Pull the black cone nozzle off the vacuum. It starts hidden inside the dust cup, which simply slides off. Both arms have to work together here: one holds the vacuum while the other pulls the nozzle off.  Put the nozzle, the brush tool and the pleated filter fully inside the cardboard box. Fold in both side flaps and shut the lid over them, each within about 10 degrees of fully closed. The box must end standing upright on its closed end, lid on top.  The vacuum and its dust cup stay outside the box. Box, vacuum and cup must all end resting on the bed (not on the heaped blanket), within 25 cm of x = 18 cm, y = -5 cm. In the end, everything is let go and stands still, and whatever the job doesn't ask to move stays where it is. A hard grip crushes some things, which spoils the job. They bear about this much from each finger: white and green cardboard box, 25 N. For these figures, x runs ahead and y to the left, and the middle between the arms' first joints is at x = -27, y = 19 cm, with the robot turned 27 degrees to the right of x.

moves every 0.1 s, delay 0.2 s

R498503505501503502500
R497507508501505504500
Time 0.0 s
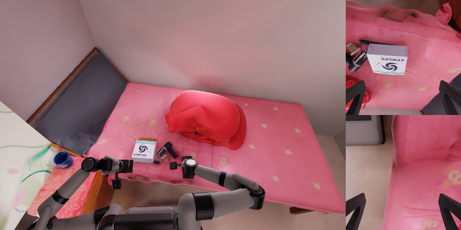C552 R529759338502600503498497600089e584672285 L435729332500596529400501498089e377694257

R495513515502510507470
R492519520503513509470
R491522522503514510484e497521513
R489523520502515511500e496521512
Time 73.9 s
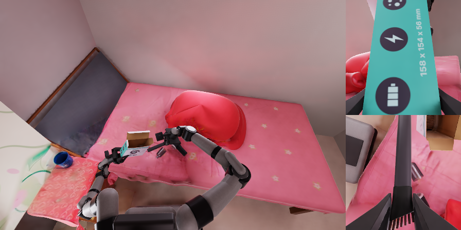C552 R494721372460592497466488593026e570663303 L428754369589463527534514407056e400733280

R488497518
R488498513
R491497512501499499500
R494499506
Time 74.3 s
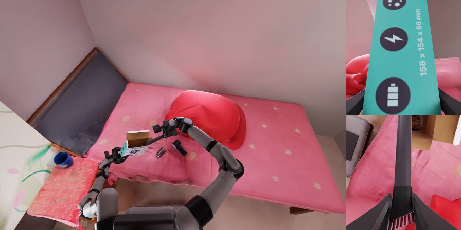C552 R491717380462592498464487593026e565663307 L429754369589463527534514407056e400733280

R494500505
R496500506
R495500506
R495500504
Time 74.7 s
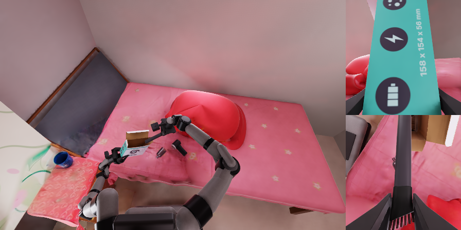C552 R490717383463593498464487592026e562664310 L428754369588462528535514407056e400733280

R495500504
R496501504
R496502504
R496501503
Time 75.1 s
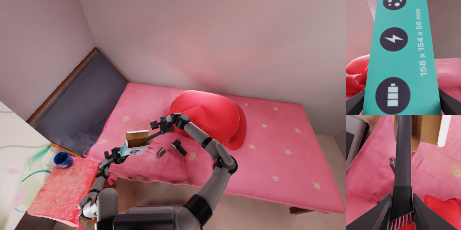C552 R488716385463593499464487592026e560665312 L428754369588462528535514407056e400733280

R497500501
hold
hold
hold
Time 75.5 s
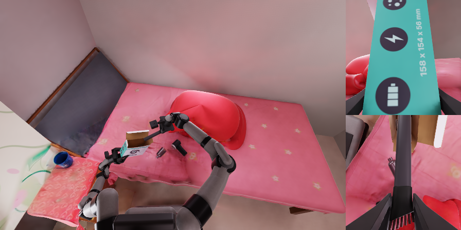C552 R487716386463593498464487592026e559665313 L428754369588462528535514407056e400733280

R495503498
R490506497500499499500
R481512495501499497500
R474517492502500496500
R468518490
R467516491
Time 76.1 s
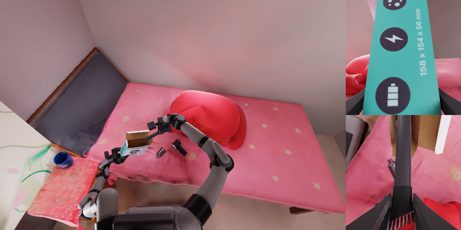C552 R482721384466594499463488592026e556666314 L428754369588462528535514407056e400733280

R480510495
R480512493
R474516492
R482513494
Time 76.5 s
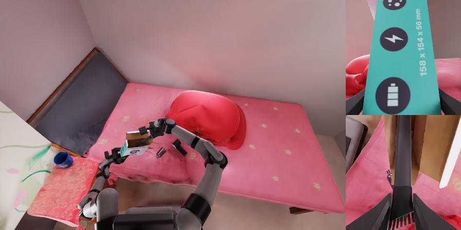C552 R472725381466594500462487592026e551669317 L428754369588462528535514407056e400733280

R478512492
R475515493
R473517492
R474516490
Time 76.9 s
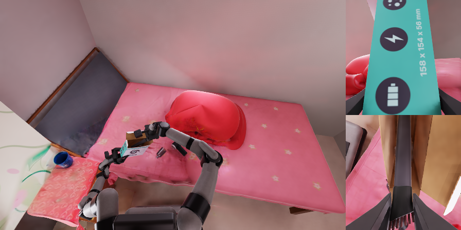C552 R463730378466594500463486592026e547671320 L428754369588462528535514407056e400733280

R483511495
R487509497
R491508498
R494506499
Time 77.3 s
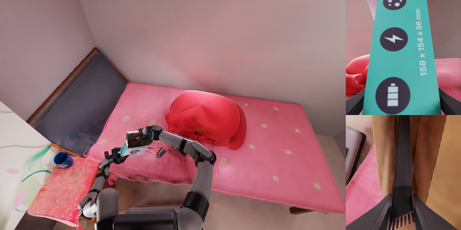C552 R454735375466594499462487591026e542674322 L428754369588462528535514407056e400733280

R499504501500501500514
R502503501500501500507
R502502501
R501501501
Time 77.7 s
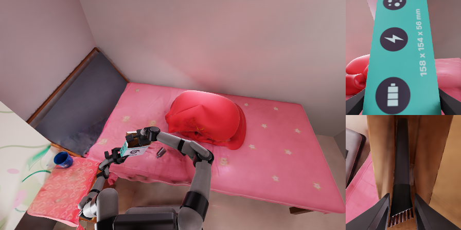C552 R452736374466594499462487591034e540675322 L428754369588462528535514407056e400733280

hold
R502501501
hold
R504495500
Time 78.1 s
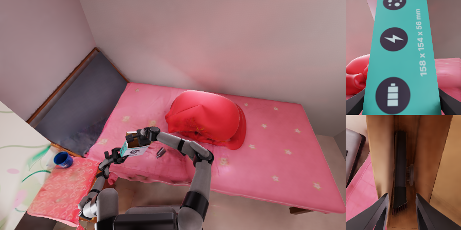C552 R453736375466594499462487592033e541674322 L428754369588462528535514407056e400733280

R506488500
R512477501
R516468501
R511475502501499500500
R514490499505493502500 L504502500498501502500
R518497495509486505500 L509505500497503504500
